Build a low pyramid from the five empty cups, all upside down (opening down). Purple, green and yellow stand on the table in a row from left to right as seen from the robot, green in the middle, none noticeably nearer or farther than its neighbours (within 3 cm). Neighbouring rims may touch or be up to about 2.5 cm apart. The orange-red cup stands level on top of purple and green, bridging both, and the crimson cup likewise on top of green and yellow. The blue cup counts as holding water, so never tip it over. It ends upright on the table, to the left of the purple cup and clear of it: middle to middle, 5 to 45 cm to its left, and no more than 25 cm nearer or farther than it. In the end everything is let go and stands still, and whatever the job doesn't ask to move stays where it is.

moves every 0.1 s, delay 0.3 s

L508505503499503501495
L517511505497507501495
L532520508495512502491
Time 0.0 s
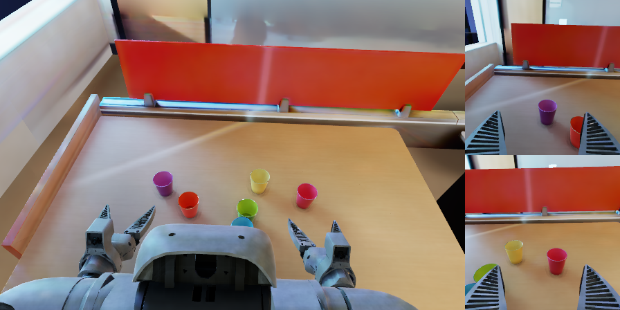C547 R562685355502540592600502498119e538628196 L434678362502535594600500498119e428627198

L540524511494515503494
L551529511493518503500
L557531511492520504500
L559531509492520504500
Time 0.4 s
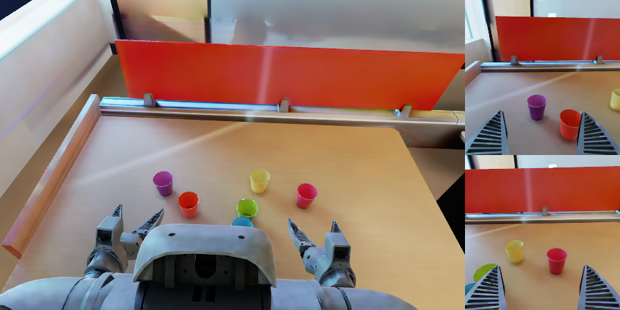C547 R562685355502540592600502498119e538628196 L442683363511539591599501487110e423632202

L558528508493520504500
L558528505493519504500
L558527503494518504500
L557525501494517504500
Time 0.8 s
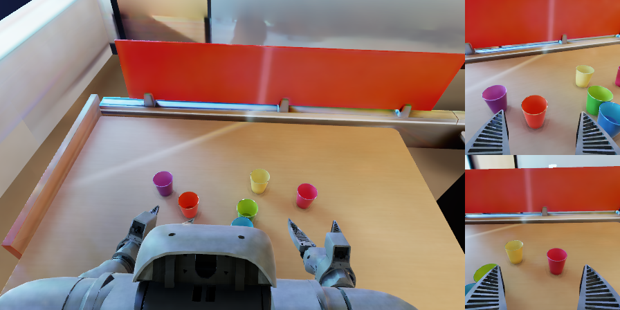C547 R562685355502540592600502498119e538628196 L462694366530549582593502464108e412646215

L556525499494516504500
L548520499496513504500
L541517500497511504500
L529512500498508503500
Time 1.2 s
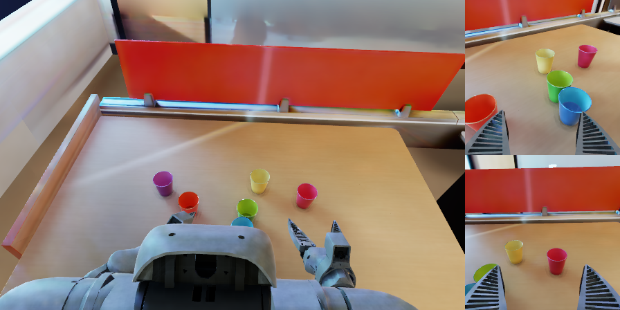C547 R562685355502540592600502498119e538628196 L491707363549559564579500439108e405661239

L518508502499505502500
L508505501
L501503501
hold
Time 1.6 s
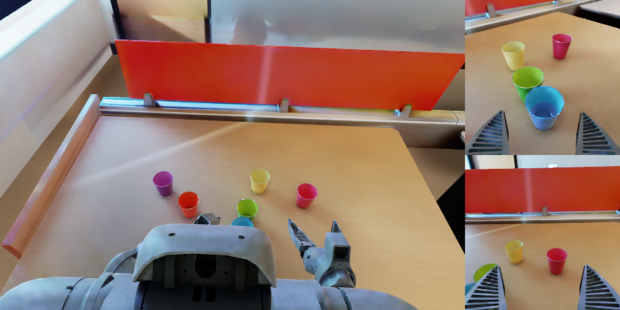C547 R562685355502540592600502498119e538628196 L507713361556563554570500428108e406668256

hold
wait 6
L503503504
L507506509
L511510515
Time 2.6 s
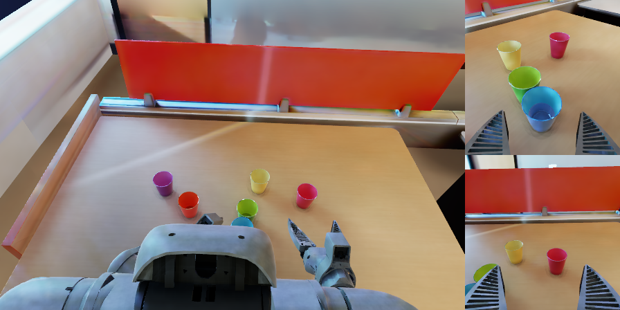C547 R562685355502540592600502498119e538628196 L508714362556564553569500427108e406668259

L514513519
L514511518
L512508516
L510506513501500499495
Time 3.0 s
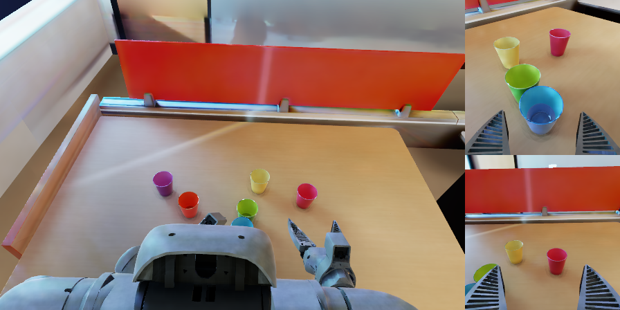C547 R562685355502540592600502498119e538628196 L511719364556565552568500427108e408670262

Re506500499 L508504511501500499495
Re506500499 L505500507501500499490
L503498503501499499490
L503497502501499499490
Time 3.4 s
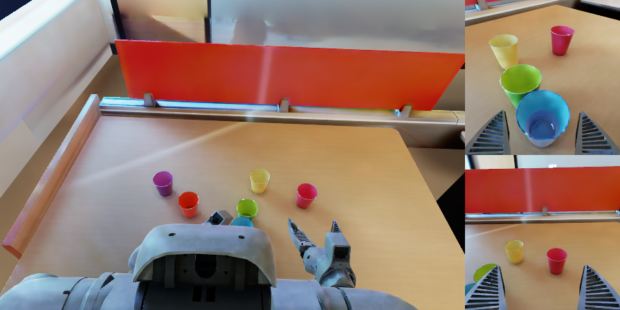C547 R562685355502540592600502497119e538628196 L515723369556565552568500427104e412672266

L503498501500500500490
L502498501500500500490
L500498501500500500490
L500492500500500500490
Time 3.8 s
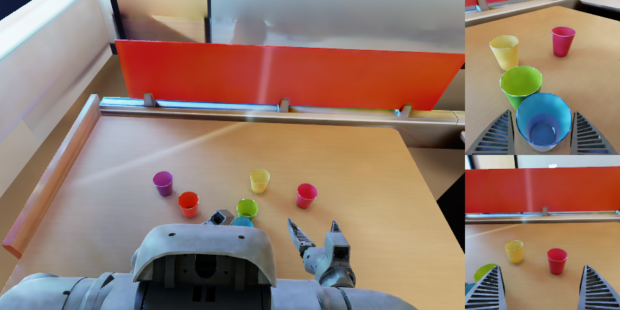C547 R562685355501540592600502498119e539628196 L516724370556564553569500427088e413672267

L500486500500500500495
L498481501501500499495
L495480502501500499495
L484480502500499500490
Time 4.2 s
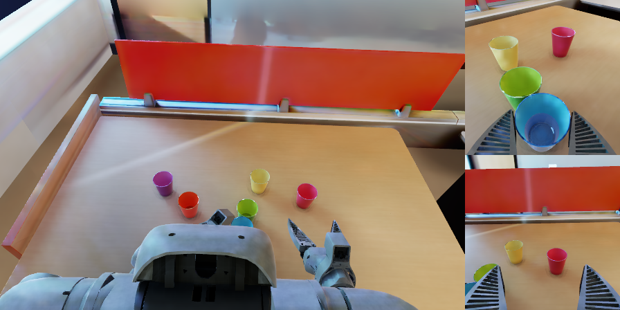C547 R562685355502540592600502498119e539628196 L516723370555565552569500427084e413673267

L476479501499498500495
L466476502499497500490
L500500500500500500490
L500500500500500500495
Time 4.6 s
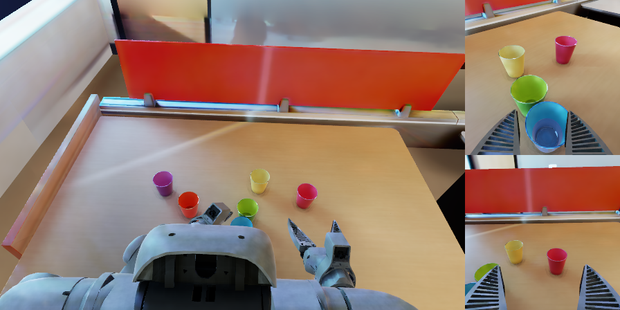C547 R562685355502540592600502498119e539628196 L511714372555564554570500428070e411672268

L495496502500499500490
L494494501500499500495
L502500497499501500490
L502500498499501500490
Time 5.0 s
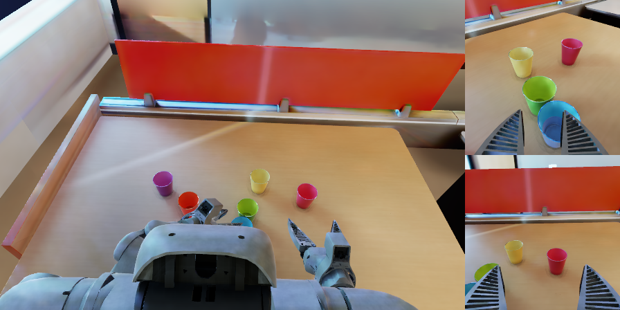C547 R562685355502540592600502498119e539628196 L506711373554564555571501430057e410671267

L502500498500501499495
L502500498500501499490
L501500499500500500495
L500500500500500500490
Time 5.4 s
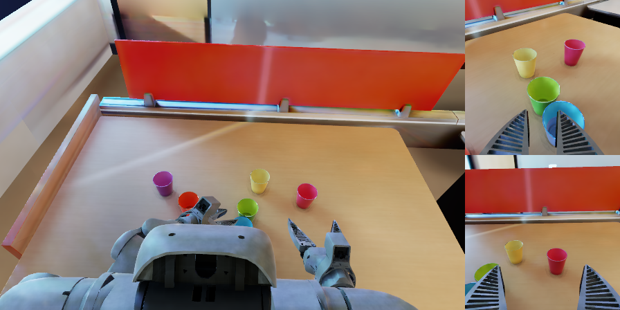C547 R562685355502540592600502498119e539628196 L505710373553564555572501430042e409671268

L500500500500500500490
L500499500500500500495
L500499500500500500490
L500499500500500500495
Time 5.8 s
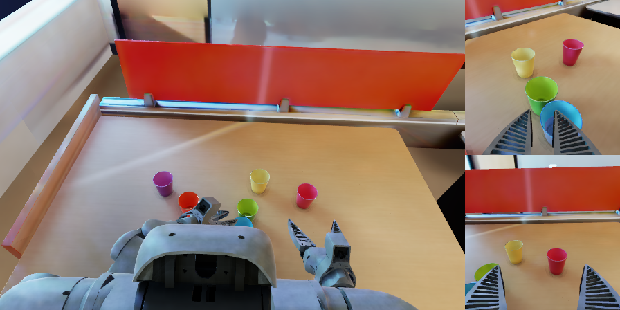C547 R562685355502540592600502498119e539628196 L506711373554564555571500430028e409671267

L500500500500500500490
L500500500500500500493
L500500500500500500495
L500500500500500500495
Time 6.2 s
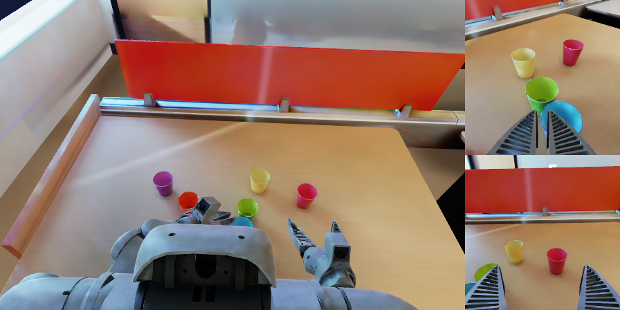C547 R562685355502540592600502498119e539628196 L506710373554564555571500430015e409671267

L500500500500500500495
hold
hold
hold
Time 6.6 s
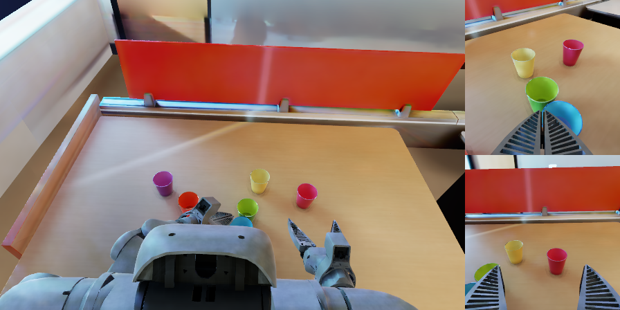C547 R562685355502540592600502498119e539628196 L506710373554564555571500430001e409671267

L501502493500501500540
L502504487499501500540
L503506478499502500540
L504507473500503500540
L503507477500503500540
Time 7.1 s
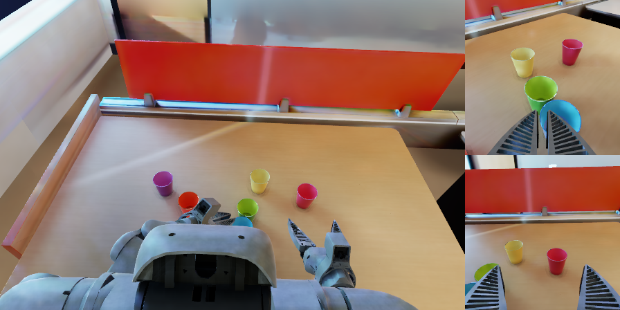C547 R562685355502540592600502498119e539628196 L506711371554564555571500429024e408671266

L501506483500502500540
L500502492500501500531
L499501498500500500517
L498500501500499500506
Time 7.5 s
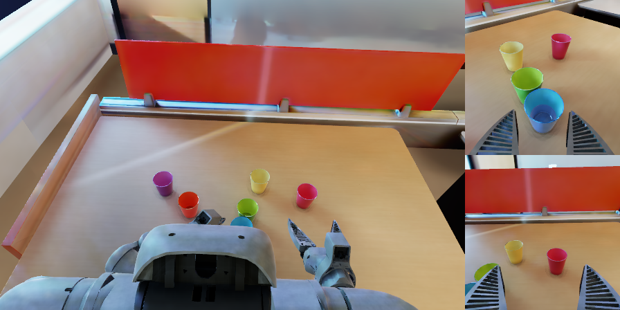C547 R562685355502540592600502498119e539628196 L507713362556564552568499427084e406669260

hold
hold
hold
hold
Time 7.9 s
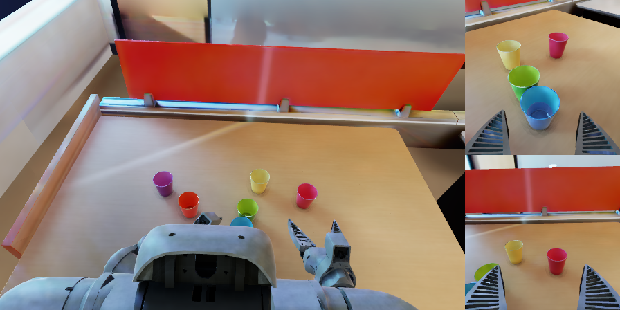C547 R562685355502540592600502498119e539628196 L507714361557564551568499427107e405668258

L503504505
L508509509
L515516515
L518518520
L517516519
L515513517
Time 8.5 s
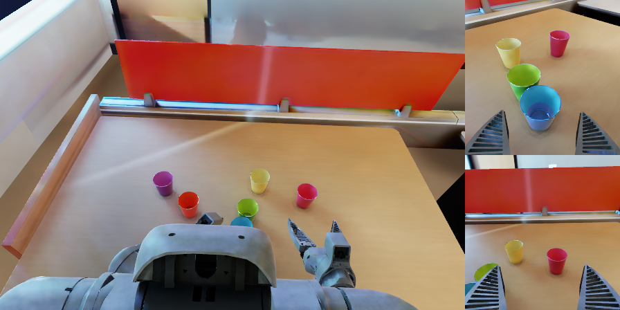C547 R562685355502540592600502498119e539628196 L509717363556565551568498427107e407669260

L512510513501501500493
L509508510501501500493
L505504506501500500486
L503501502501500500486
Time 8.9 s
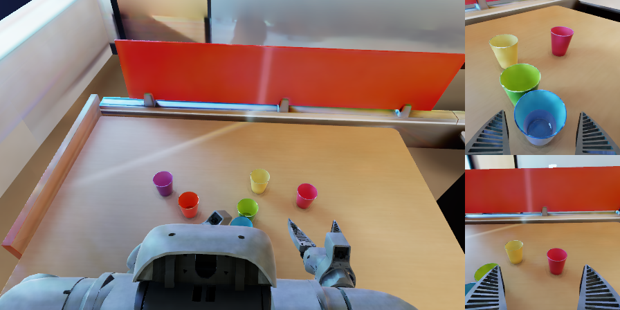C547 R562685355502540592600502498119e539628196 L515723369556565551568499427106e412672266

L502499500500500500486
L502500500500500500486
L501501500500500500493
L501500500500501500493
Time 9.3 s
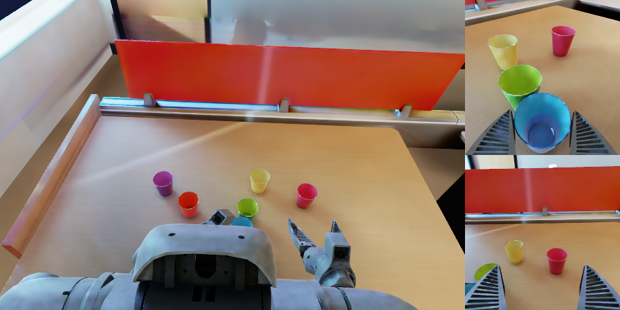C547 R562685355502540592600502498119e539628196 L516725371556564552568499427088e413673267

L501500500500501500493
hold
L501496499
L501491499
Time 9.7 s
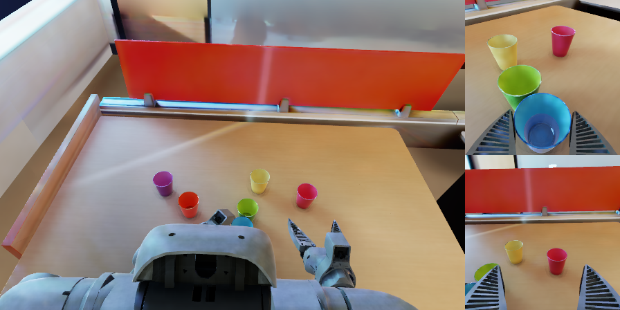C547 R562685355502540592600502498119e539628196 L517724371556564552568499427087e413673267

L499487497
L498485495
L496488494
L495492494
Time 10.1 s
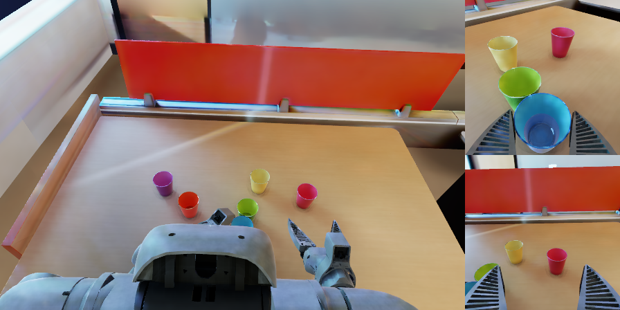C547 R562685355502540592600502498119e539628196 L517723371556565552568499427087e413673268

L496497496
L498500498
L498501499
L498501499
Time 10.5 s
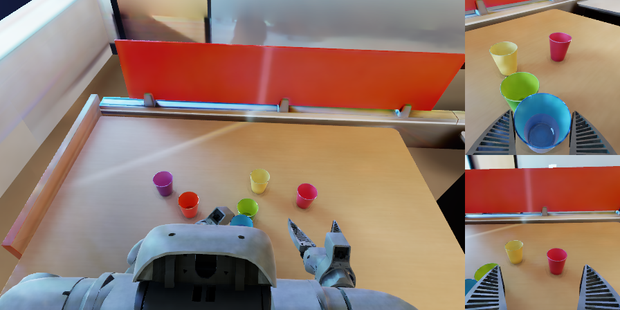C547 R562685355502540592600502498119e539628196 L516718369557564552568499427087e412672267

hold
hold
hold
hold
L494499499
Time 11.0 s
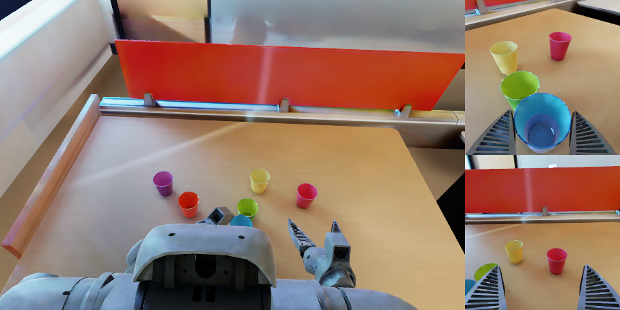C547 R562685355502540592600502498119e539628196 L515718368556564552568499427087e412672267

L489499498500499500490
L482499495500498500490
L478498494
L471497493500498499490
L466497492500497499490
L462498491500497499490
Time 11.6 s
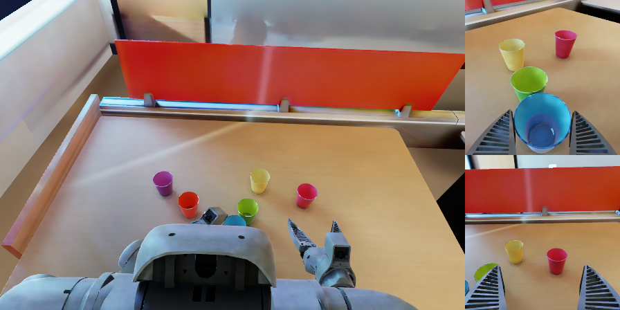C547 R562685355502540592600502498119e539628196 L510718368555565553569500428087e409671264

L460498491500497500490
L460498492500497500490
L460498493499497499490
L459499496499497499490
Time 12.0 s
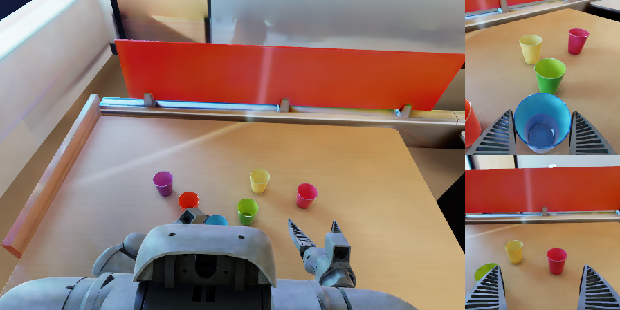C547 R562685355502540592600502498119e539628196 L493717368552564556573500432087e402665253

L460499497500497499490
L460500500500497500490
L459502501499497500490
L458501505500496499490
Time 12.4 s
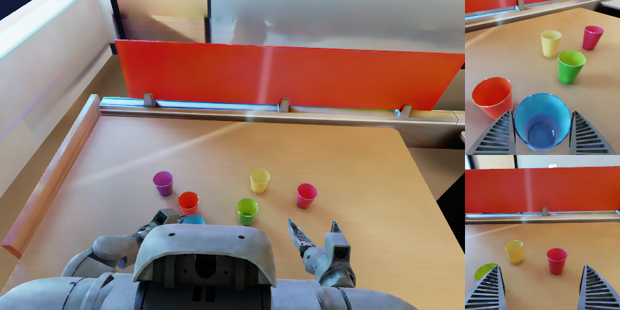C547 R562685355502540592600502498119e539628196 L474715367549564559576500436087e397657243

L458501508500496499490
R496504508499499500493e509514505 L459502511500496499490
R492508517498498500493e513528512 L460502515500496499490
R484514532496496499493 L461502518501496499490
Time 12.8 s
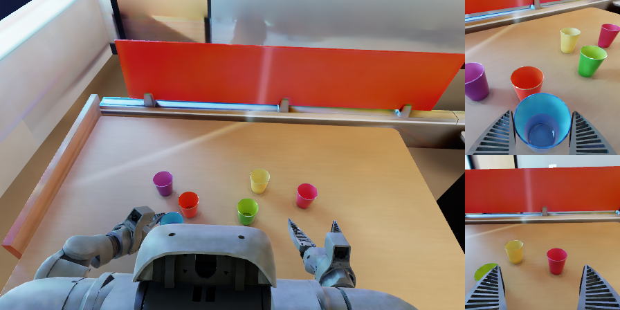C547 R562685355502540592600502498119e540630196 L456715369546565561580500440087e395653238

R478517543495495499500 L462501520501496500490
R475518554495493498500 L468502519
R475520559494493498500 L473503517501498500490
R475519562494493498500 L479505514
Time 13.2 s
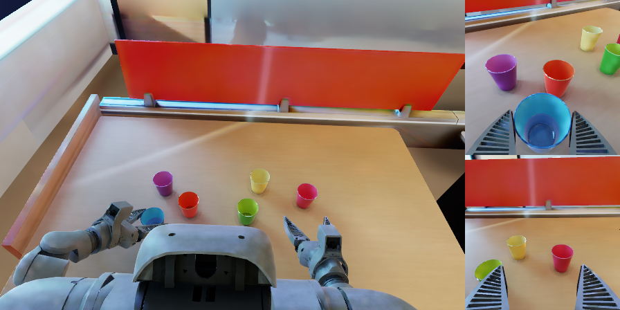C547 R558690362499545589600502501109e544642204 L440717375543565563583500444087e393652238

R475518563494493498500 L483507511500498499490
R474519563494493498500 L489508508
R473519562494493498500 L493509506
R475516556495493499500 L498508504
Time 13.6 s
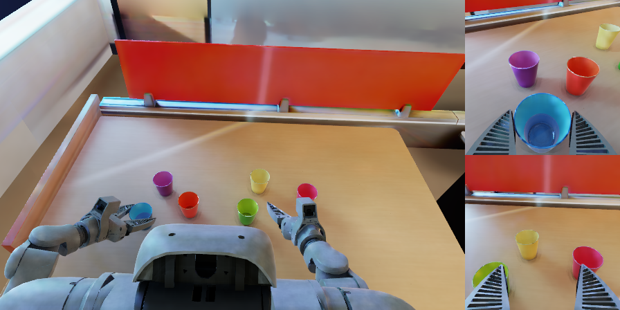C547 R549701383491554584599501510109e550667232 L430719381540565565585500447087e391652242

R478513549496494499500 L500508502
R484509536497496499500 L501507502
R488506525497497500500 L500506502
R493502512 L499503502
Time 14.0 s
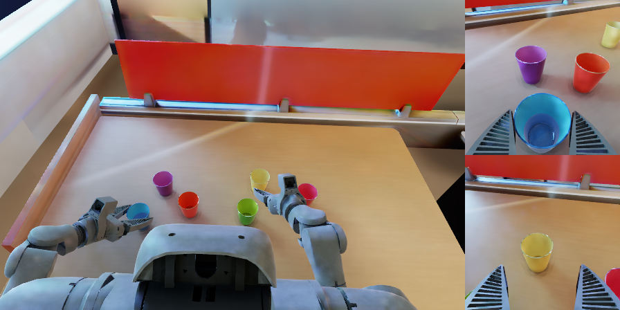C547 R539711405485562577598500519109e552677261 L427722382540565565585499448087e391653244

R496499505 L499501502
R497499500
R497500499
R497500499
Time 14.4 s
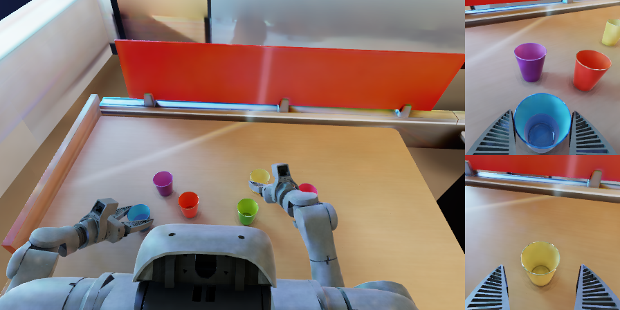C547 R537713413483564575598500522109e553678273 L427724382541565565585499448087e391653244

R497500499
R497500500
R498500500
hold
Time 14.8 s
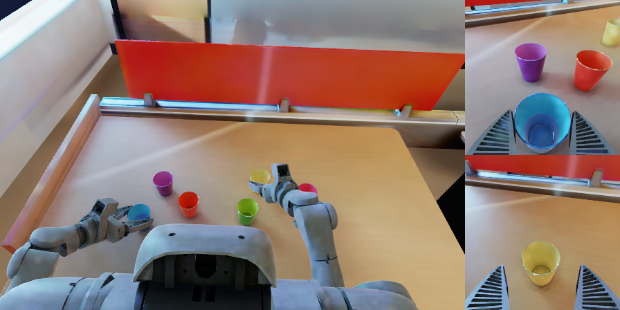C547 R536713413483564575597500522109e553678274 L427724383540564565585499448087e391653244

hold
hold
R498505506 L500502500500500500522
R496509511 L500503500500500500522
R494513520 L499498497500500500517
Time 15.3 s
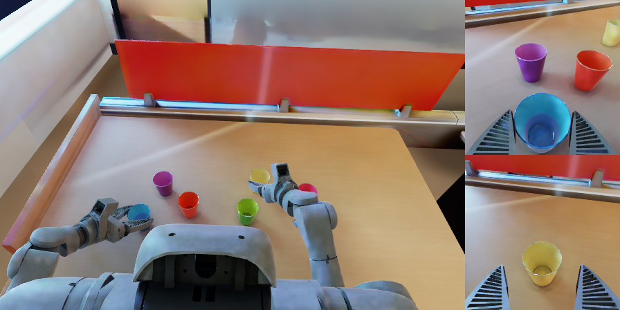C547 R536713413482564575597501523109e553678274 L427724383540564565585499448087e391653244

R494516526 L498492495
R497514525 L496485491
R499511522 L496481488
R500508517502501499495 L497480487
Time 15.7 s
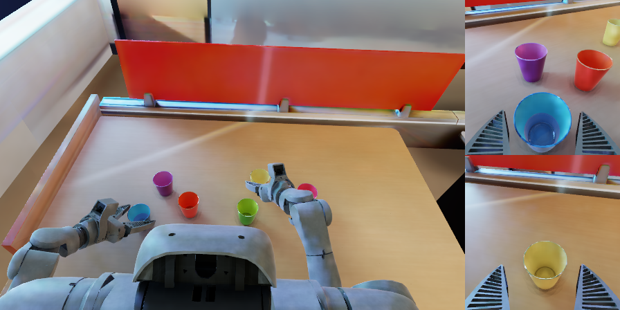C547 R533719417481565574597501524109e552677277 L427724383540564565585500448107e391653243

R500506514502501499495 L499481487499500498500
R501502509501500499490 L504482489498500495500
R502498505501500499490 L509484492497499493500
R502497503501501499490 L514485497497499491495
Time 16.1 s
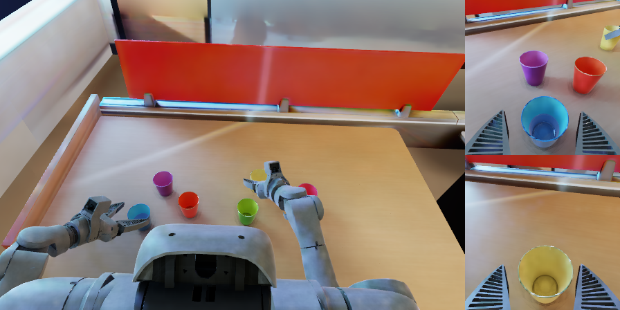C547 R532724424481565574597501523106e551677281 L424717380540564566585501448107e391651240

R502499502501501500490 L518484501497499489495
R502499502501500500490 L522484504496498486490
R502499502501500500490 L526484506495498484490
R503490501500501499495 L528486509495498483490
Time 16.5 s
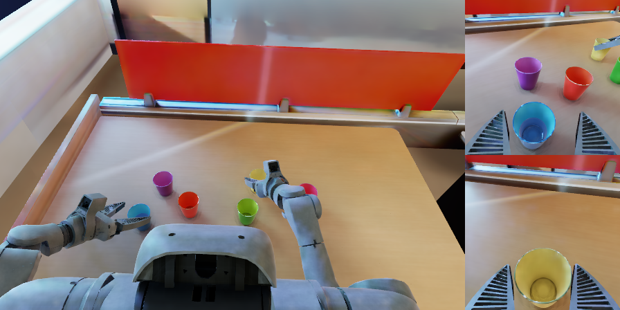C547 R532724426482564574597501523090e551677282 L428710377546562564585490449104e391651240

R503481500500501499495 L529489510495498482490
R501471500500501503495 L531491511495499482490
R501468500500501507505 L531491511495499482494
R495471498500501514500 L532491512494498481500
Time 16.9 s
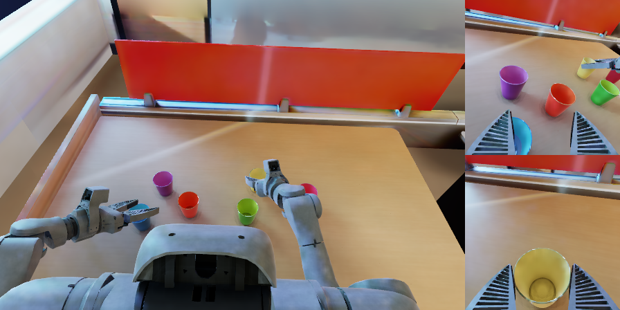C547 R532722426482564574597500523087e550677283 L438704380556555561582469453088e394656245

R493475496500501519500 L533492512494498481500
R492481492500502524500e497501494 L532493513495498482500e512513517
R492485490499502527500e495501492 L532493513495498482500e512511516
R495487491499503527500 L531495512495498482500
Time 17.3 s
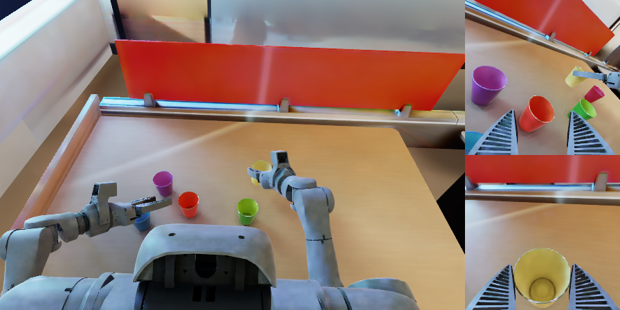C547 R533710426476561575597513521087e549676285 L450702384567545559573446458080e399663253

R492487491499503527500 L532494512495499482500
R491489491500503528500 L533493512494499482500
R492489492500503529500 L533492513494498481500
R494491492499503528500e495500493 L535492513495498481500e516508512
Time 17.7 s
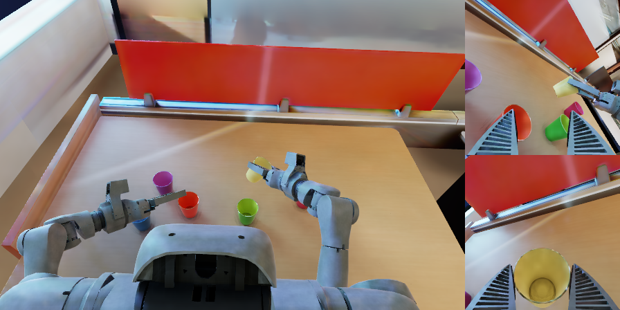C547 R531704423458549577587546518087e547676283 L463700389575532558558427464080e405668259

R493490493500503528500e497500493 L535492513495499481500e513506512
R498493493499503527500 L531495515495498483500
R497492492499503528500 L534492516495498482500
R495489492500503528500 L537490517495498481500e520506514
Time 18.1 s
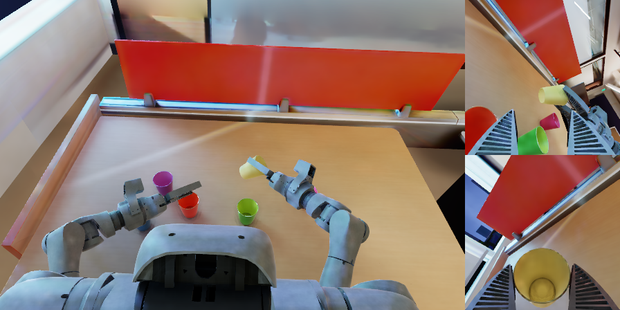C547 R528698420446528579563576516087e542676281 L476697393580517558539412472080e414673265

R494489492500503528500e496500492 L537490519495498482500e517505515
R497491494499503525500e501501490 L534494520496498484500
R500498494498503520500 L536492521497498484500
R500499495499502514500 L534490522498499488500
